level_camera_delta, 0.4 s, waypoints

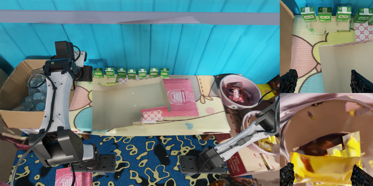R 678 790 338, -2 100 -1, 87 2 -50, 66. L -252 590 487, 0 82 57, 100 0 -1, 64. Camera 854, 1 83 55, 100 -1 0

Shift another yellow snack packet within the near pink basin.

R492480498500590498498 L500500500502501501501
